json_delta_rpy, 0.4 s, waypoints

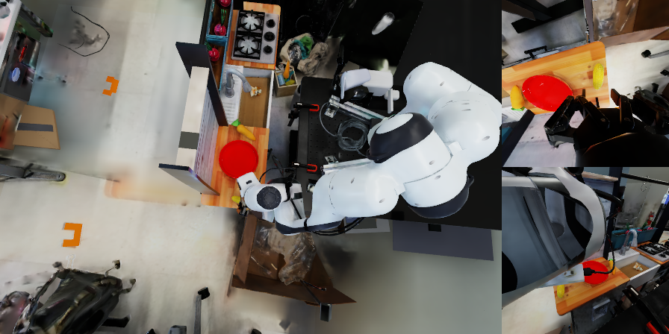R 533 295 91, 26 -5 -96, 20 98 0, 62. Camera 507 392 1144, 1 -21 -98, -99 -13 2

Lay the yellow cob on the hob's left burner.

{"arm": {"position": {"x": -0.4, "y": 7.7, "z": -54.8}, "rotation": {"roll": 0.0, "pitch": -0.3, "yaw": 1.8}, "grip": 0.70}}
